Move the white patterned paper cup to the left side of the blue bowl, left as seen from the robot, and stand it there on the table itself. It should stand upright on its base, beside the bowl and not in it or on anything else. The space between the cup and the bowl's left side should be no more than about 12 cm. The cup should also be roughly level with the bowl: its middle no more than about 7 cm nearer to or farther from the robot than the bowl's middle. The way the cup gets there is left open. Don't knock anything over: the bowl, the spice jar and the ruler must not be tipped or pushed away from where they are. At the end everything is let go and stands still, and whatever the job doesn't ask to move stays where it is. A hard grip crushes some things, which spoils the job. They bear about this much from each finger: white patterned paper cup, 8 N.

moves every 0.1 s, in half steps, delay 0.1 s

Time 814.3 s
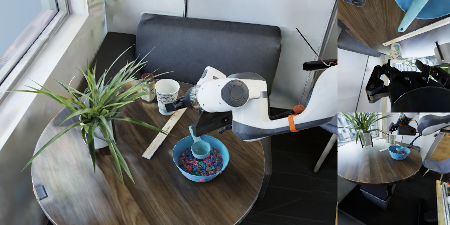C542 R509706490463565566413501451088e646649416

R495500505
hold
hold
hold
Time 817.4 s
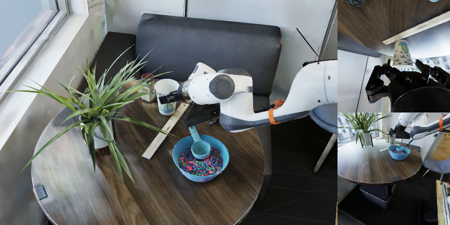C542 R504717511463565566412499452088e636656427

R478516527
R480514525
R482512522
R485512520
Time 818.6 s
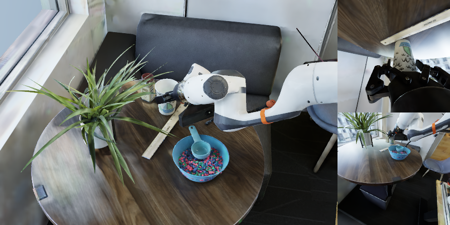C542 R501722516463565566412499452088e632661431

R493502509
R495504505
R497502504
hold
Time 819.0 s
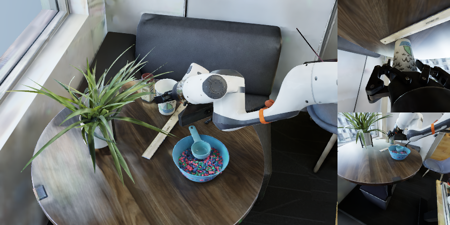C542 R500722517462565566413500451088e631661432

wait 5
R498500500
R495500503
R495500503500500500495
R495502503500500500495
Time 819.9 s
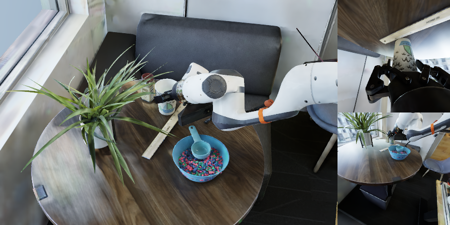C542 R500722518462564567413501450087e631662432

R496502501
R496504501
R496502501
R496502501
hold
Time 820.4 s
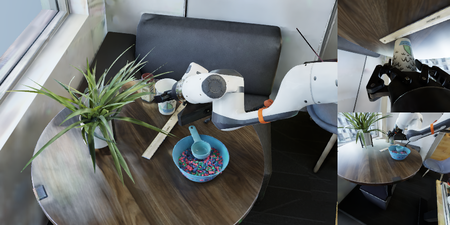C542 R500722518462564567413500450083e631662432

hold
hold
hold
R500492498
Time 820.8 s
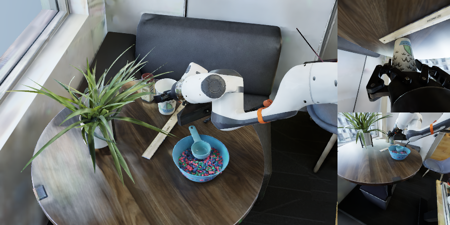C542 R499722518462564567413500450083e630662432

R500484498
R500474498
R503468496
R505458495
R507450493
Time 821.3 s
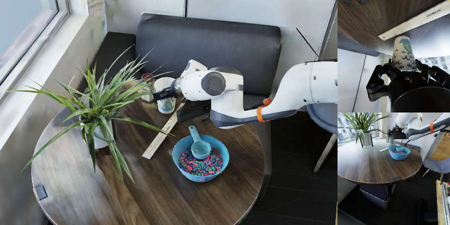C542 R498719519461563567414500449083e630662432

R511460492
R515474492496504497500
R518488491497506495500
R519496493497506495500
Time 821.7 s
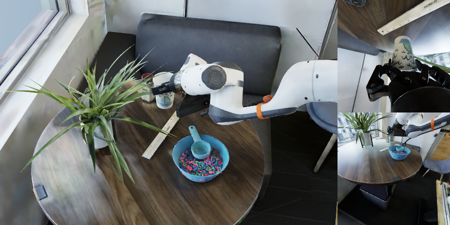C542 R497714519460563566414499449083e631662432

R517498493497506495500
R517496493497504495500
R515494492
R513494494
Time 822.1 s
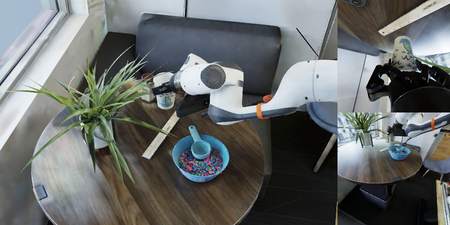C542 R498714519462564566413500450083e631662432

R511498498
R508502499
R506506499
R504508499
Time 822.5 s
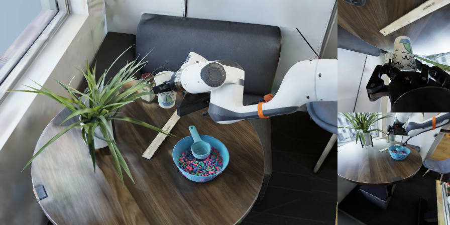C542 R499712518463565567413500451083e631661431

R503504496
R501502496
hold
hold
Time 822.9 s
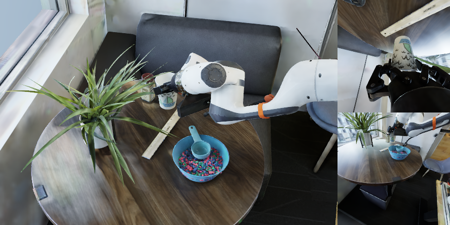C542 R499713518463565566413501451083e632661431

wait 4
R510494489
R522488479
R542476462502496502500
R559468449
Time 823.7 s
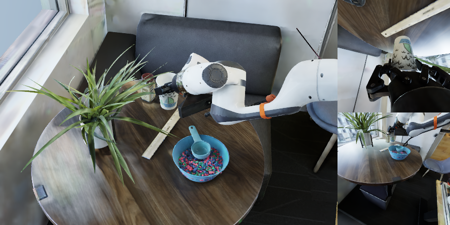C542 R501713517463565566413501450083e633659430

R560470451
R570468444500498502500
R574470441
R575470439497496504500
